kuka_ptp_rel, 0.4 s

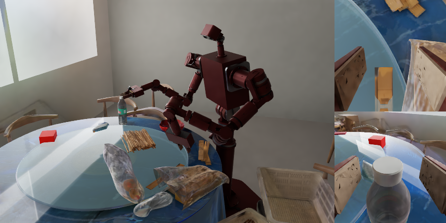R joints 119 -77 -60 -95 50 55 -42, 558 -479 223, 96 13 -24, 13 -99 -1, 55. L joints 18 78 -51 -68 -75 122 102, 385 308 135, -42 -27 -86, -53 85 -1, 43. Camera 952 1622 871, -31 -89 -34, -94 33 0

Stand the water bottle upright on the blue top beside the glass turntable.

R: PTP_REL {A1 -3.00, A2 2.67, A3 4.30, A4 -12.07, A5 0.64, A6 9.19, A7 7.87}
R: GRIP(56.0)
L: GRIP(43.7)
